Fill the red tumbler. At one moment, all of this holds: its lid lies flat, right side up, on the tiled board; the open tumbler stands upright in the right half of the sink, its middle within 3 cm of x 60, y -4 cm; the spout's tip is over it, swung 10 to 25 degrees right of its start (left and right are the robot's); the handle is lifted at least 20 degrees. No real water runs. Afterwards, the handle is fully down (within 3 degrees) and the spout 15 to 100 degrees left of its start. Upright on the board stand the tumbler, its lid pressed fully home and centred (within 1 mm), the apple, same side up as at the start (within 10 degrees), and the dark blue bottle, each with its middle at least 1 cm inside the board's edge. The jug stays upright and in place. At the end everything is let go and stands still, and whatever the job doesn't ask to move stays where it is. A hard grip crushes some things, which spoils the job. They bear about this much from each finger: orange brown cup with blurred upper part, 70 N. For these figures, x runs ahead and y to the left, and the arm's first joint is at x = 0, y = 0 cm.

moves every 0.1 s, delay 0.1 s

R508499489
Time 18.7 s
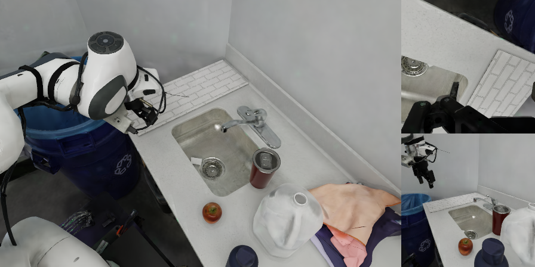C553 R448662387497596526416483552087e405576261

R516498477
R527496460
R530495452
R534496447
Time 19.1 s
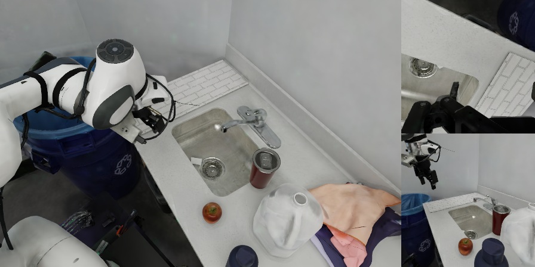C553 R456661377497596526417483553087e402579256

R535496446
R536496447
R535496447
R535497447500502500500
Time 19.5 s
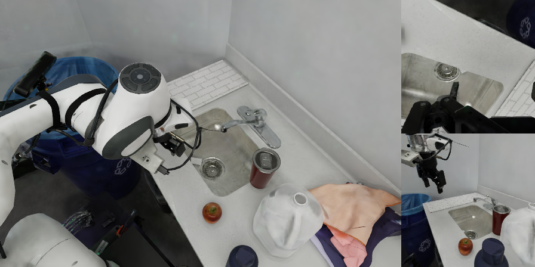C553 R471659356497596527417483553087e396584247

R535497447500504499500
R536497447500510497500
R535499447500516496500
R535501447500524494494
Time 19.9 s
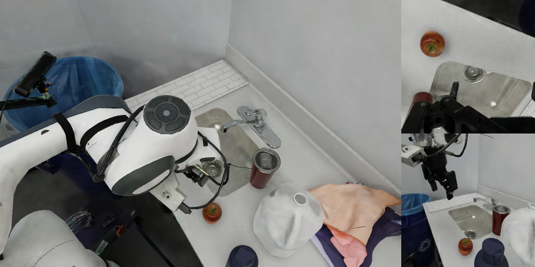C553 R489657331503596527425485565087e388588246

R536502448499530493494
R536502448498533493492
R536502448497533493500
R536502448496533493494
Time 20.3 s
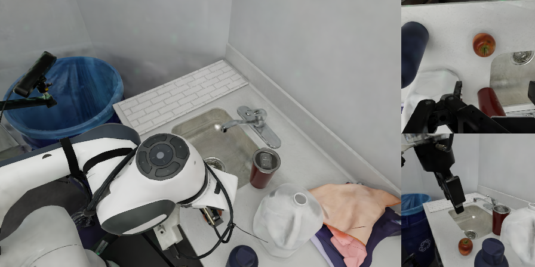C553 R505658310524595519462491592078e379589254

R537503448495533494500
R534502453495530495495
R531501457495527495500
R521500471496519497500
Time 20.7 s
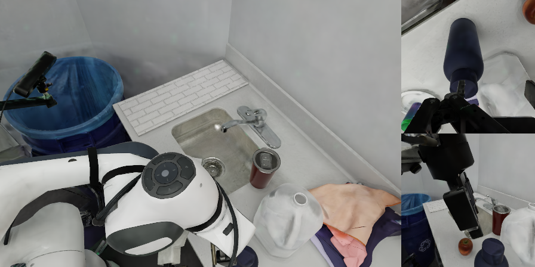C553 R517659292535594502501497600073e378586266

R515500480497512498500
R507499492499506499500
R503499496
hold
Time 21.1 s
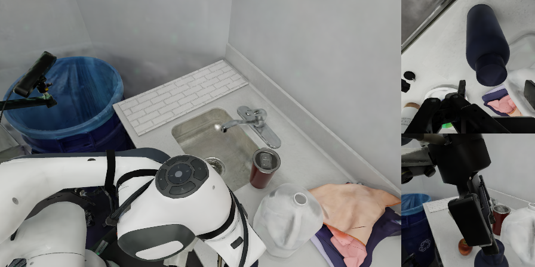C553 R523659285537593494516500599073e381583273

hold
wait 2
R501512499
R501524498
R504528497
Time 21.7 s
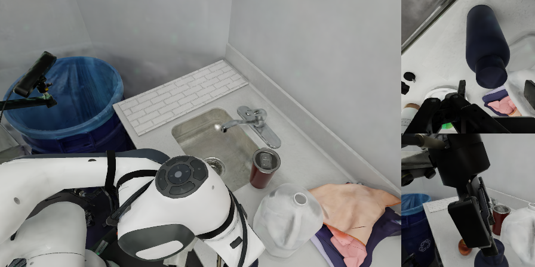C553 R522661285537593494516500599073e382582273

R508521497
R506508498500500500460
R503502499500500500460
R501498500500500500460
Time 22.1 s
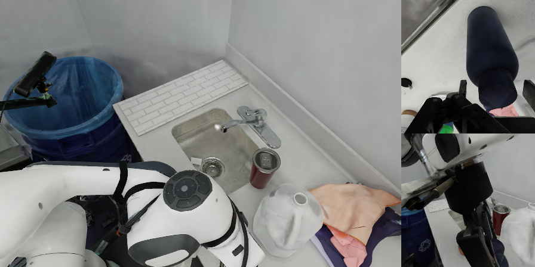C553 R524669284537593494516500599060e386580274

R500499500500500500460
R500500499500500500460
R500500499500500500460
R500500500500500500460
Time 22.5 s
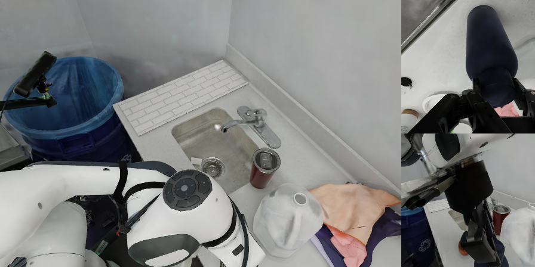C553 R524668284537593494516500599042e386580274

R500500500500500500460
hold
R499486501
R499472503
R496454513501498500490
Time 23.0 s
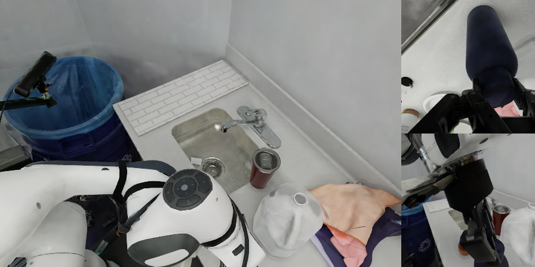C553 R524666284537593493516501599042e385581273

R493449523501496500490
R488455539500493500490
R485463549500492500490
R482477558500490501490
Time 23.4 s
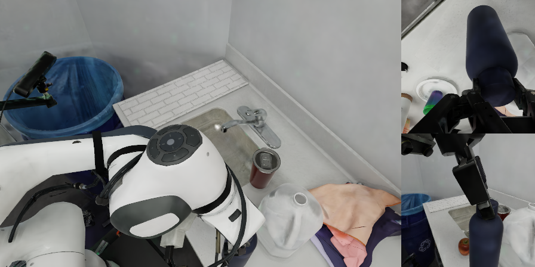C553 R519646298538593497507500600042e379584269

R482483559500488500490
R482492561501487500490
R481497562501487500490
R480500562501486500490
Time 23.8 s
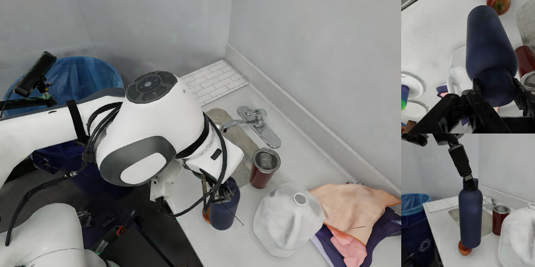C553 R512642320537593503491500600042e379585266

R482499563500486500490
R483499563501487500490
R483500563500487500490
R484500564501486500490
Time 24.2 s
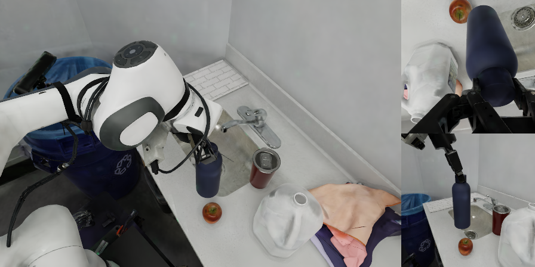C553 R503643345536593510471501596042e384582265

R484500564501486500490
R487501564501487500490
R488502564500487500490
R489503566501487500490
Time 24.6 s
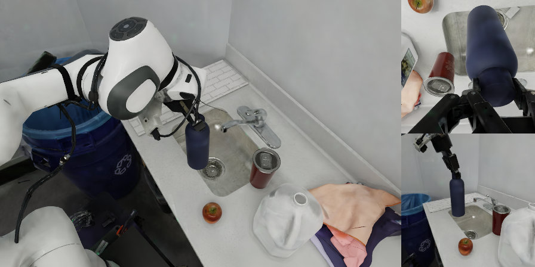C553 R495644370533593517453501588042e394578270

R491503566501486501490
R493504565501487501490
R495505566500487500490
R497505566500487499490
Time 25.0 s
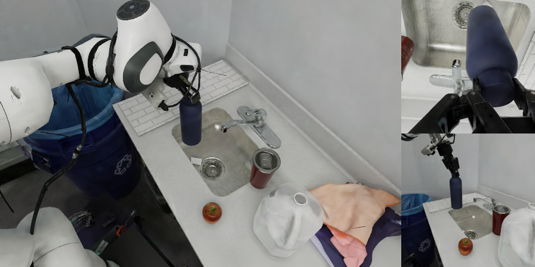C553 R490647396529593523437500577042e408574281

R498506566501487500490
R501506566501488501490
R502507566500488500490
R502507567500488500490
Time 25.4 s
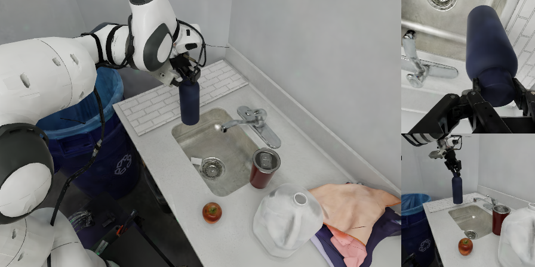C553 R489650423524593528423500564042e424575296

R502507566500488500490
R503506565500488500490
R502507566500488500490
R502507566500488501490
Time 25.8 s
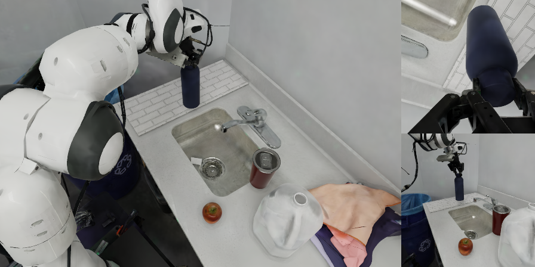C553 R488655449519593532413501550042e441584314

R503506565500488501490
R503507555500490500490
R502509545501492500490
R500514524501496500490
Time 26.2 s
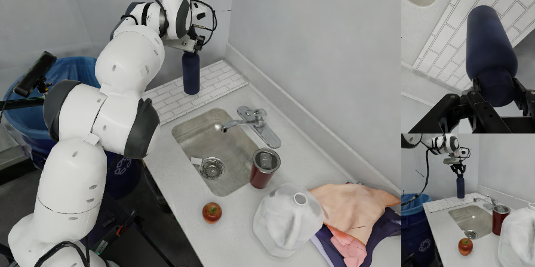C553 R488661475513593535406501534042e451600334

R502517510
R502515501
R500510502
R500504502501499500528
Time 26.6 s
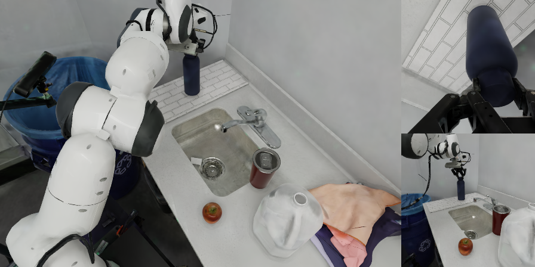C553 R489667477513593535406500533042e451605338

R500500502501499500528
R500498502500500501528
R500499501500500501521
R499500501500500501512
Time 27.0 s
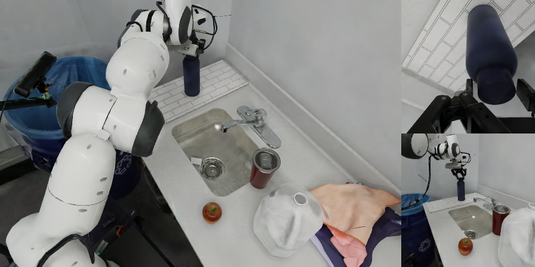C553 R489667477513593535406501533061e452605338

hold
hold
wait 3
R498487495
R497474489
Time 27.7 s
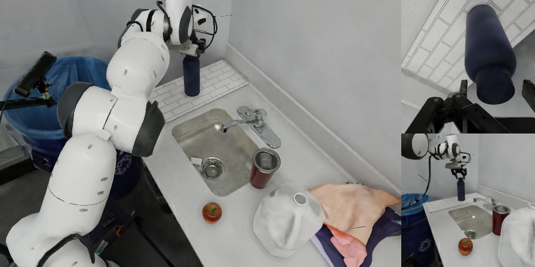C553 R488667478512593535406500533069e452605337

R501469477
R505474468
R518492458
R526502452
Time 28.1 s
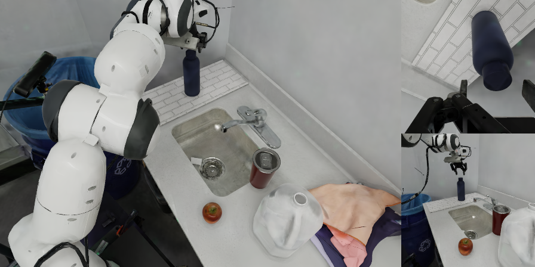C553 R490656468512593535406500533069e450597330

R530508445
R529507444
R529506443
R530507444500501500500
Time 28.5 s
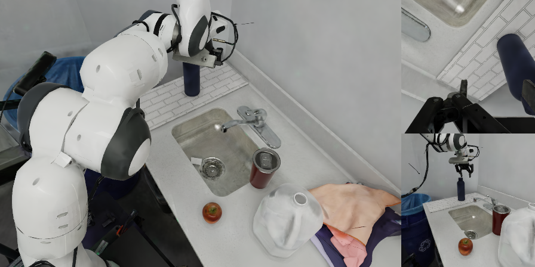C553 R504658447512593535406500533069e449586315

R529509444498504501500
R528509444497505501500
R528508444496507502491
R529508443495509503491
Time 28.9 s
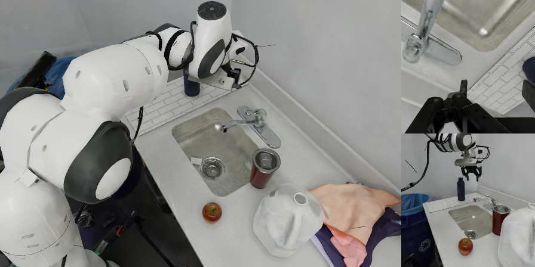C553 R517662424513594531408500539068e445581305

R529510443493511503486
R528509444493512504493
R528510443492514505486
R528510443492515505492
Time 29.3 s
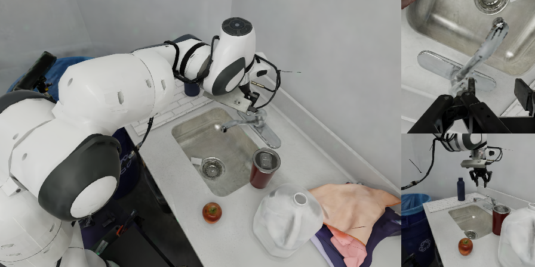C553 R530666401512597520415499553052e444579301

R528511443491517506483
R528511444491518507490
R527510449492516507484
R525509455494514507492
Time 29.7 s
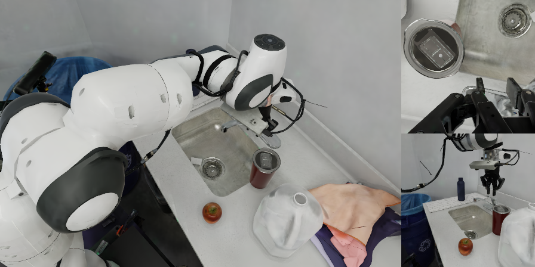C553 R544672375505600505433500574033e448580298

R515506469496510505491
R510503479497507504500
R503500492498503501500
R502499497
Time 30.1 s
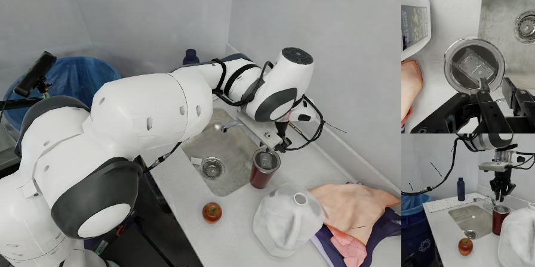C553 R549674366500600501441499581024e453581298

hold
hold
hold
hold
hold
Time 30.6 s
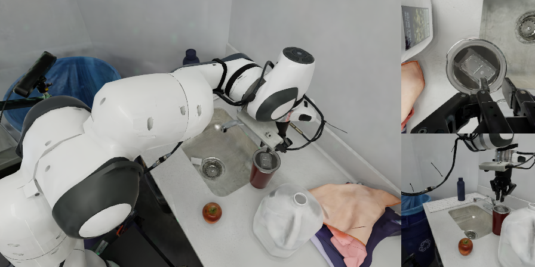C553 R549674366500600500441500581024e453582298

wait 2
R496502499500493500500
R492504499500485500500
R486507498500476500500
R483507498500471500500
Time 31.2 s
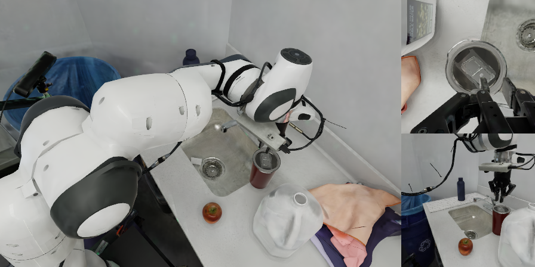C553 R547675365500600499429500571024e452581298

R485507498501475500500
R489506498501480500500
R493512499501489500500
R496518499501495500500
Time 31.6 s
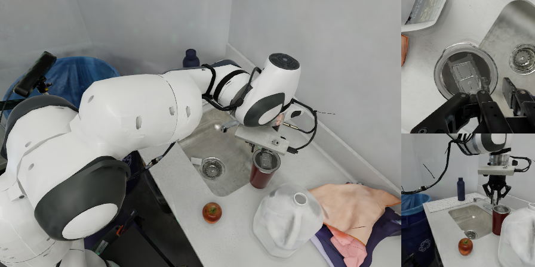C553 R542678365500600499410500544024e449580297

R498518500
R500514500
R500505500500500500476
R500502500500500500476
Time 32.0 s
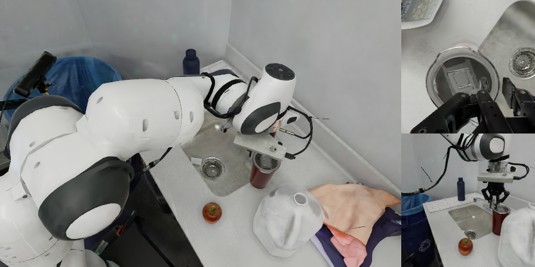C553 R542684364500600500409500541022e450580297

R499502500500500500478
R499502500500500500488
R499496500500500500490
R499490500500500500490
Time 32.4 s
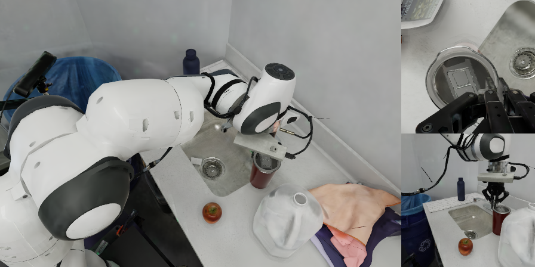C553 R542683365500600500409500541009e449580297

R499482500500500500490
R499476500
R498479500
R498485500
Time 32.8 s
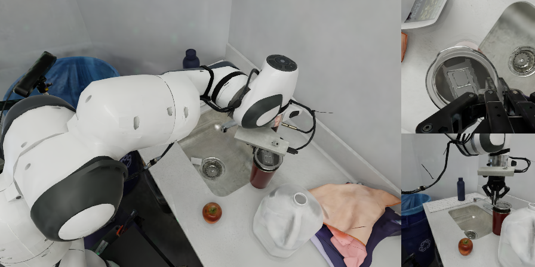C553 R542677364501600500409501541009e448579296

R499493500
R499497500
hold
hold
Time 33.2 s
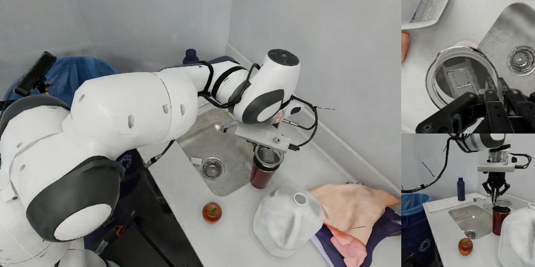C553 R542674365500600500409500541009e446578296

R488496509
R477494518
R461492531
R454493536
R450497539
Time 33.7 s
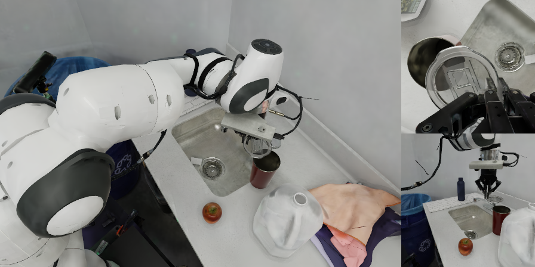C553 R531672373500600500409500541009e443577297

R450499540
R450501540
R450500541
R451503540500503500490
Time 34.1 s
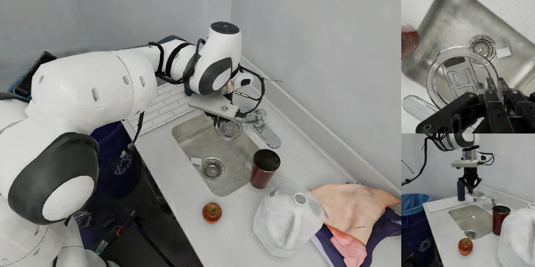C553 R509672390500600500409500541009e437576299

R451506540500505500490
R452511540500506500490
R454513542500507499490
R454516541500510499490
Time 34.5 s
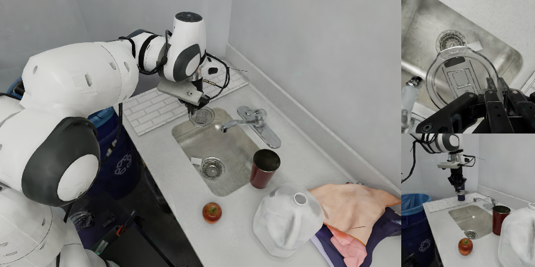C553 R487675406499600500412499547009e435577303

R454518541500512499490
R455522540500513500490
R457524540500515500490
R458525539500516499490
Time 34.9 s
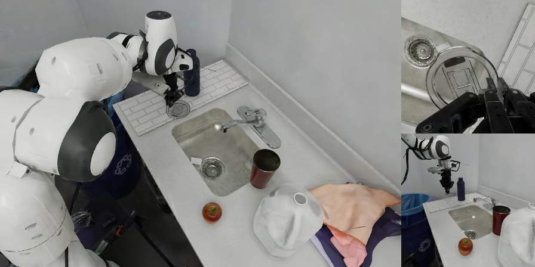C553 R467683422499600500422499562009e438581312

R457525539500516499490
R455525540500516499490
R457525540500516499490
R458526540500515499490
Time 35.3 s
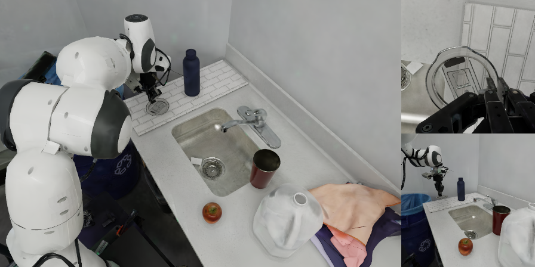C553 R447694437499600500439500579009e439588324

R457526539500515499490
R469528531500512499490
R479530522500508499490
R495529510500504500490
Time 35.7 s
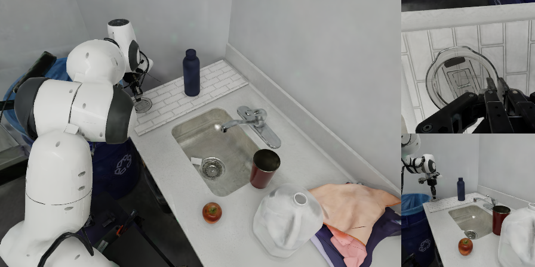C553 R430706450499600499455501589009e437598338

R500526504
R502518501
R500513501
R499505501501500499514
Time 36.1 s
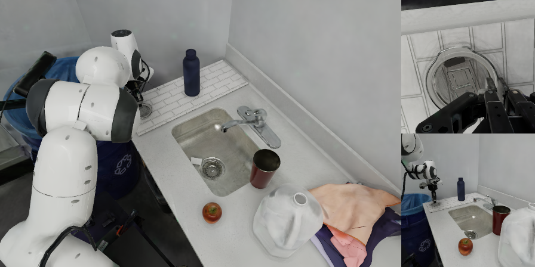C553 R430715452499600499456501590009e438603342

R501501501501500499513
R501499501501500499513
R501499500500500500506
hold
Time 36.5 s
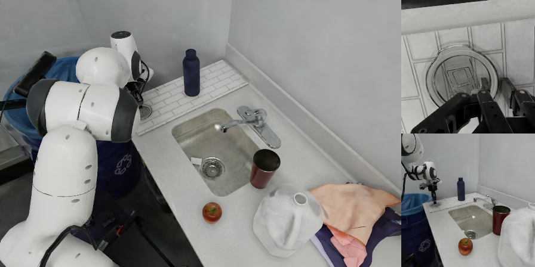C553 R430716452500600500456500590022e437603342

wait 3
R501486499
R502472498
R512459489
R521460481
